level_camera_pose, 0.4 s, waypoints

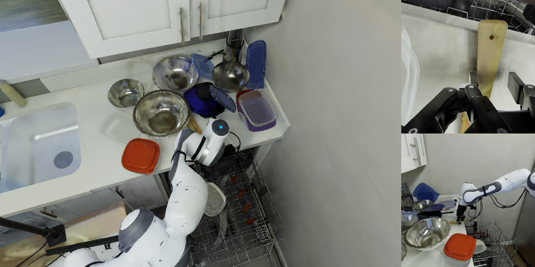R 28 1165 532, -16 97 21, -86 -4 -51, 41. Camera 1187, 1 89 46, 100 -1 0
R507791383484597521414496449041

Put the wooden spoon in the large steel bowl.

R508792384488597521413500450042
